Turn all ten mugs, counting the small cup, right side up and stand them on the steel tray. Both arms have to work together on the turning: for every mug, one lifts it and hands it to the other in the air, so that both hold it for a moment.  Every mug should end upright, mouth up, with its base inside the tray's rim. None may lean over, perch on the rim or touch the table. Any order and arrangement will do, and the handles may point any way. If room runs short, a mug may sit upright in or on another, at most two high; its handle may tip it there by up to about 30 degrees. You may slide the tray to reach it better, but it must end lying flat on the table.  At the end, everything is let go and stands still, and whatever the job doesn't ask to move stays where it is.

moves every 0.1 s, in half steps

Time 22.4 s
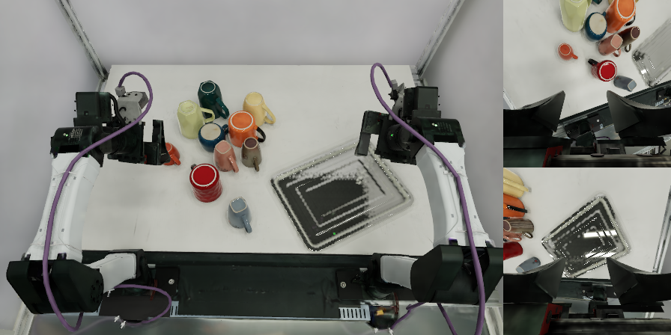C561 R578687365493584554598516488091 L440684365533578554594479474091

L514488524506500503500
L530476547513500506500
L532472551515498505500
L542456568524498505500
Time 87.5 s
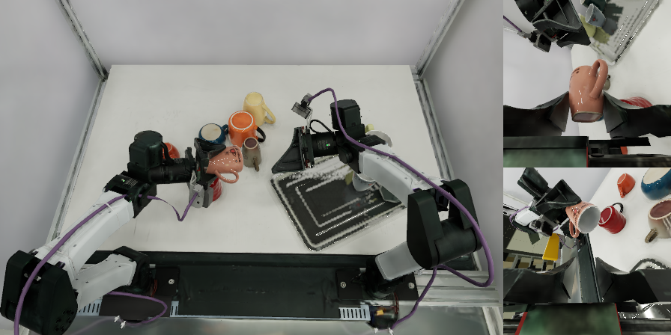C561 R514685356402519499515580558043 L485687361593528522485586452064

R469418499490494538500 L522436490538516466490
R477428500493496532500 L518438492534514471490
R480444498491498528500 L512450488532514472490
R482452497491498524500 L510458489528512477490
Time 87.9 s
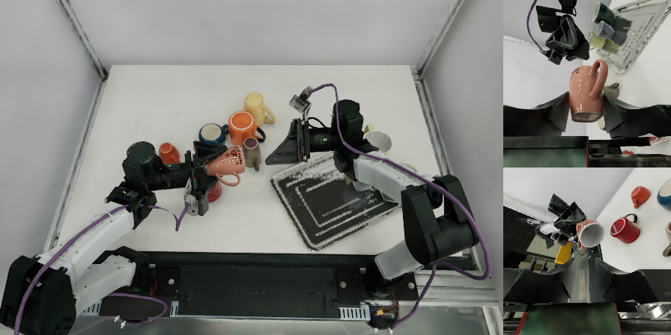C561 R510678357400505498503586552043 L486682358597514518494592462064

R486456496495498519500 L509460495525510479490
R489460497492498518500 L507466496522506482490
R491464496487498517500 L507474496519506482490
R491470496482498517500 L506484494516504484490
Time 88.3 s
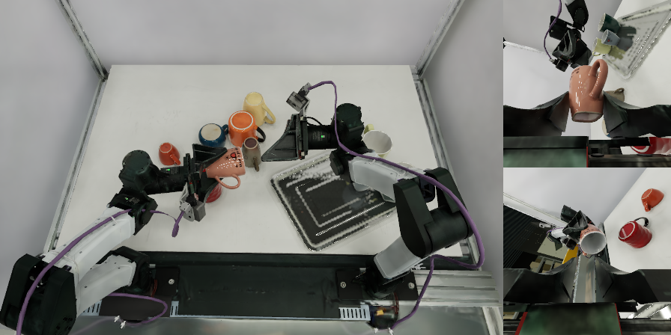C561 R508673357400498496496589546043 L487680355599505514500595468064

R491474496481498516500 L505488497514502485490
R495476496489500513500 L505484504512500488490
R498478497496502509500 L503482510511498491490
R501482497501504506500 L503482512509498495490
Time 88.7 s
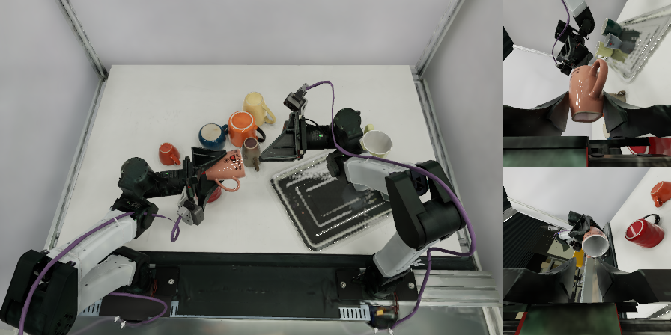C561 R507672356400493495492592539043 L487680354599501513503596471064

R500486500503504505500 L502488515507498496490
R500488500503504505500 L502492515505498497490
R500488500505504504500 L502492515505496497490
R500492500505504504500 L503490512507496496490
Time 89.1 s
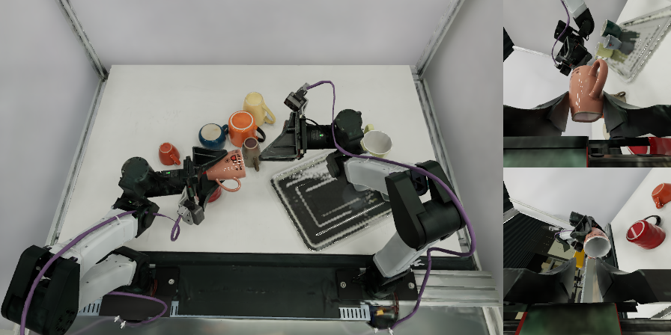C561 R507671356400492496491592539043 L488680354599501512503596471064

R500494500 L501486509507496496490
R502494499 L499488510505496497490
R502494499 L499494510
R502496499 L498498508
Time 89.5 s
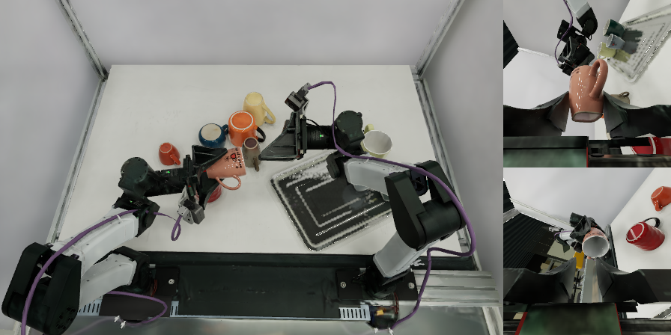C561 R507671357400491497491591540043 L488679355599499512504596473064

L499498505
L499498503
hold
hold
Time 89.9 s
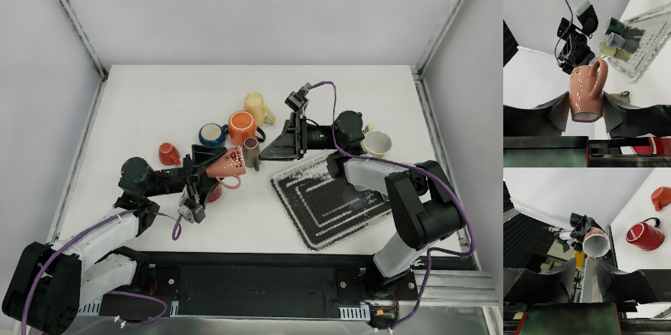C561 R507671357400491497491591540043 L488679355599499514505596473064

hold
hold
hold
hold
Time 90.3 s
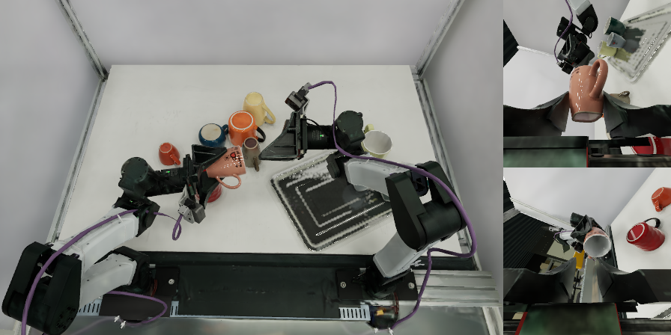C561 R507670356400491497491591541043 L488679355599499514505596473064

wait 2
R476492498500502500500
R453484495500504500500
R428490491497504499500
R414498495
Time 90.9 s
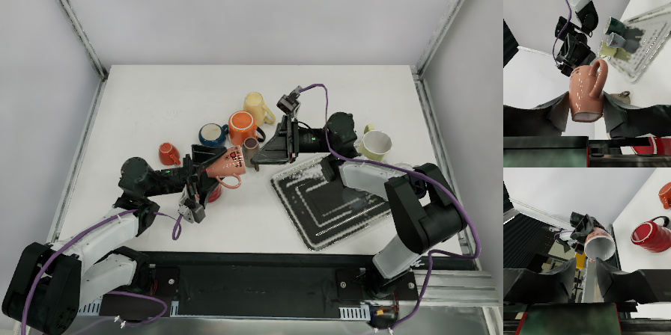C561 R500670353400491495490592539043 L488679355599499514505596473064

R420500503502506499500
R428502508502508499500
R456504512501506497500
R479506512499504498500
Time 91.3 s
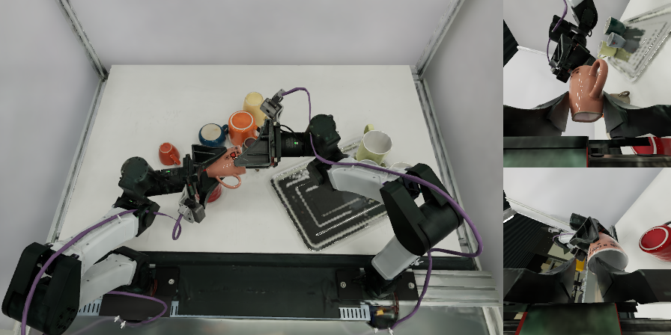C561 R492669350400491496490591539043 L488679355599499514505596473064

R492504514502502499460
R494502513502502499460
R494502513502502499470
R494500506500498500494 L499508503
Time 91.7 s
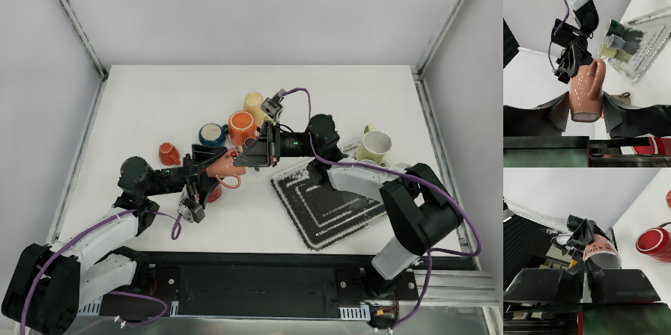C561 R492669351400492498491591541007 L488678355599499513505596473063

R494498506498498501495 L499506503
R494498506498498501495 L499506503
R494498506 L499506503500498500529
R494498506 L499506503500498500530
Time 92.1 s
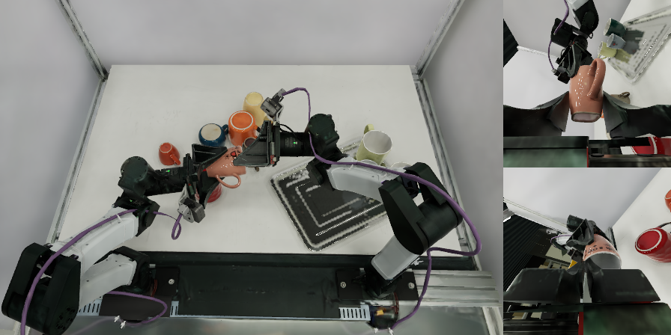C561 R491670352400492498492591540006 L488678355599499513505596473076

R495496503 L500504500503500501528
R497492499 L500506500
R500488496505498501495 L501508497
R501488497506498503495 L501508497
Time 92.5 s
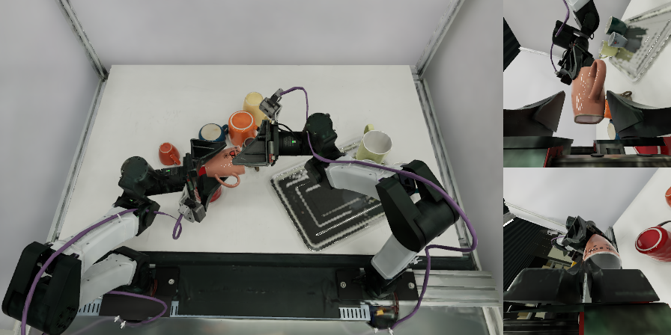C561 R491670353400492497492592538006 L488678356599498514505597475091

R500492496 L500506496
R509494495 L493508492496502500500
R516494495505498501495 L488510488494504501500
R524494497 L485510486494504501500
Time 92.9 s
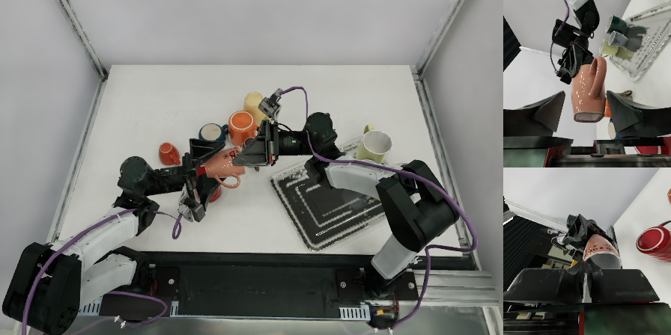C561 R491670352400492496491592538006 L487677356599498515505597475091

R527494498 L483512482494506501500
R552506497502504487495 L474522495488494514500
R575518493500508472495 L463532512483484526500
R587524491504516460495 L473538513485480541500
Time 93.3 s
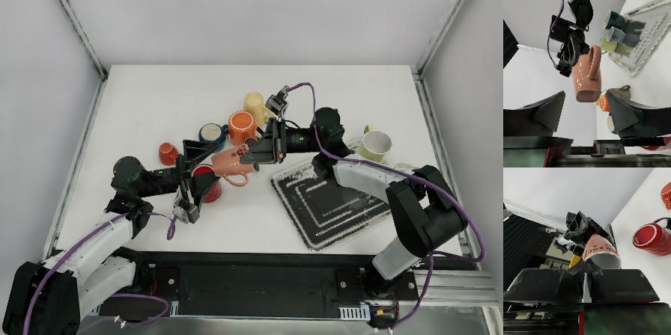C561 R497669353400497498496591540006 L483677356598503519502597476091

R586534489509522453495 L487542517486480552500
R581558476508518447495 L497568515483480558500
R578574471506516443495 L497594511479482563500
R584586465505512441495 L492602510480482565500
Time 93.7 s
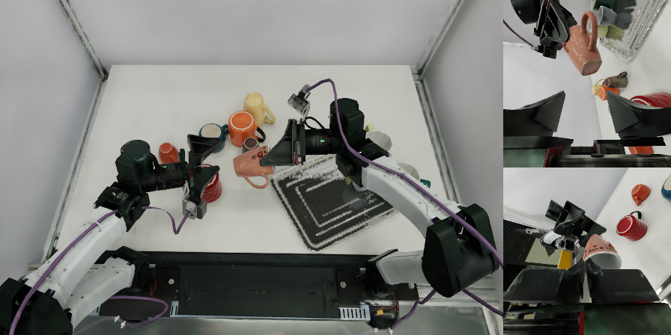C561 R508670350402517508519586547006 L483680359593525527482595475091

R588588460507508440495 L487592513485484565500
R591584461507504440495 L484574512488486563500
R593578461508502442495 L482562513492486561500
R594574463506500443495 L482556513492486561500
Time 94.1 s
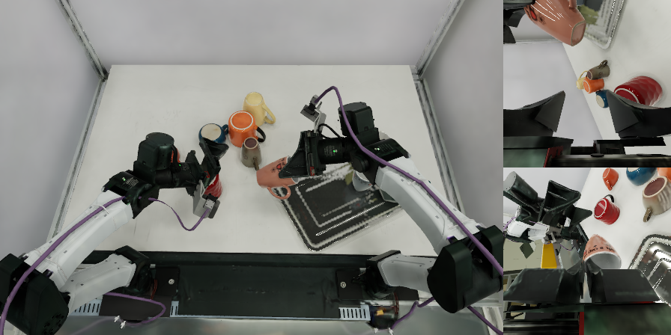C561 R519680348410542515543576549006 L482691362579553531457584467091

R597572464506498443495 L481552511493488560500
R597568464504496444495 L478542510492488558500
R598566466503494445495 L476536510491488559500
R600560465503494445495 L472530507491490559500
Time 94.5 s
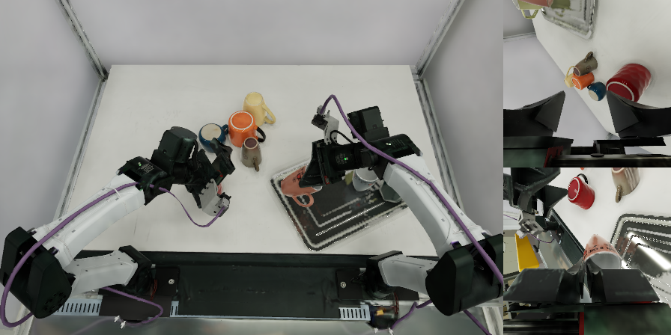C561 R532688346424563518561560551006 L481697365560573532438568462091

R600554465501492446495 L472524503488490558500
R601550462501492446495 L463522496488490558500
R601546459501490446495 L462520490485490557500
R604548455499490447495 L457518486485490557500
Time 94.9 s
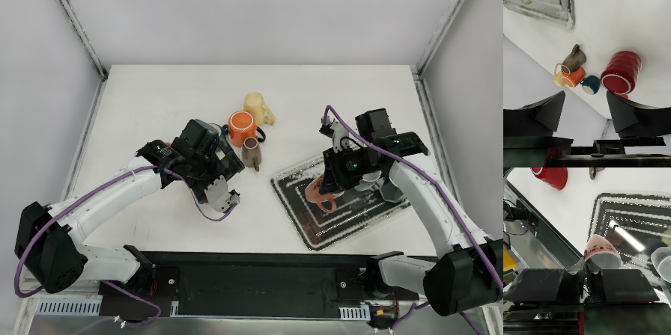C561 R543694344439577519572544554006 L479699366541585532425551458091

R604550453496490446495 L455516482483490558500
R580540458493492460495 L459512482487492545500
R580544458490492459495 L456510480487492545500
R581548457490492459495 L452508477487492545500
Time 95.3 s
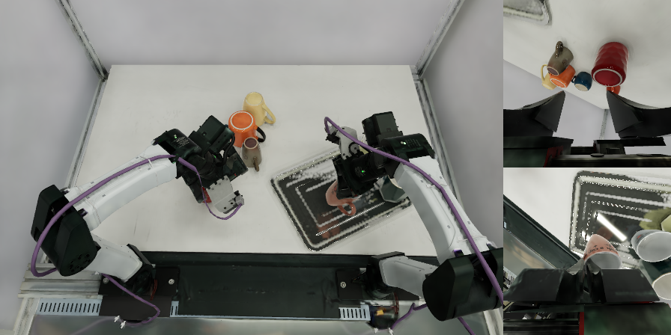C561 R556698343458588521579524557006 L476700366518594528416529454091

R571544458489494465495 L462504478487492538500
R569546459489494465495 L464506477488492535500
R563542465489494469495 L461506477490492534500
R562544468490496471495 L463502480491494533500
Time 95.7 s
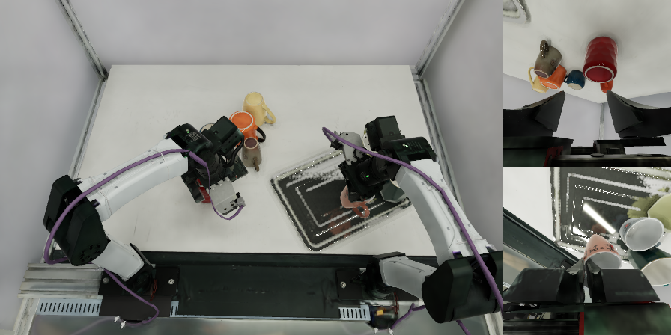C561 R564702342471593522581511558006 L473701365503597525414515452091

R556540469491496473495 L468502482492494530500
R543534470491496480495 L473498481493496523500
R535530473490496483495 L475504485492496518500
R531530475489496485495 L478506485493496516500
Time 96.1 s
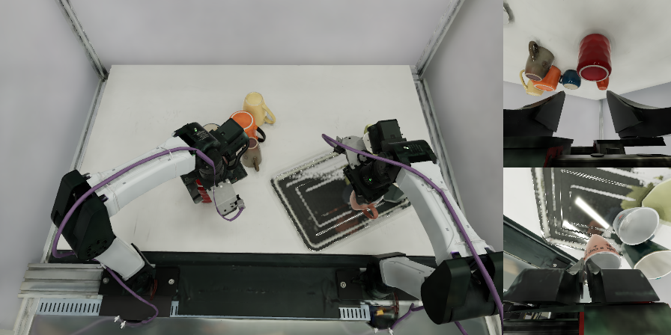C561 R569704341479595522581504558006 L471702365494597524413507451091

R530532473489496485495 L479512487492496514500
R529532471489496485495 L481514488492496514500
R529532471487496487495 L481516488494496513500
R529532471487498487495 L479518487495496515500
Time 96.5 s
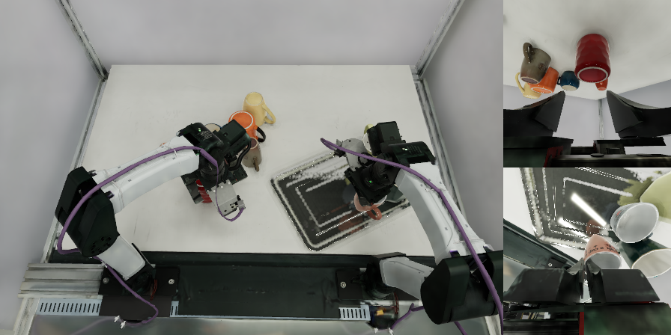C561 R571706341483596522581501559006 L470704365490597523413503451091

R526528473488498488495 L480514486494498513500
R521526472488498491495 L482512485493498511500
R516522472489498493495 L484512484493498509500
R513520471487498494495 L484510484493498509500
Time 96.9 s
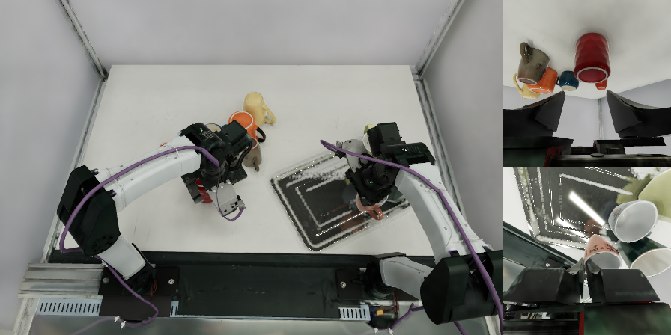C561 R572707341485596522580499559006 L470704366489597524413502451091

R513520471488498495495 L484508484493498509500
R513520471488498495495 L484508484493498509500
R512518472488498495495 L484508484493498509500
R508510479491498496495 L486508485495498507500
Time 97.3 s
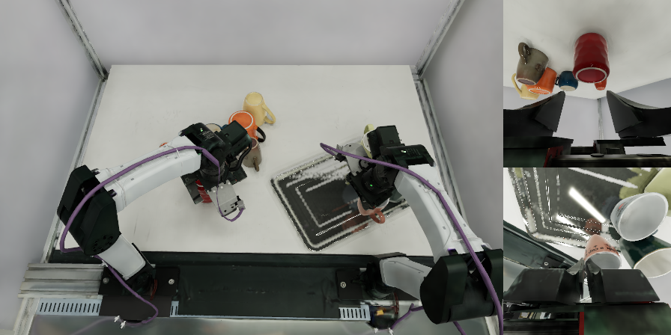C561 R573709339487597519580499560006 L469705365488597523413501450091

R505504485495500499495 L490506487494500506500
R501500490 L493504492
R500500493 L496500498
R500500496
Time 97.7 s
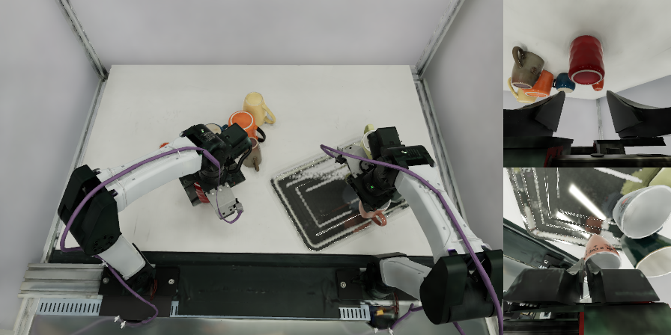C561 R574709338487598517580500560006 L468705364485597521413498450091

hold
hold
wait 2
R506510515 L502512503502500496500
R515520530503500498495 L501526506504500495500
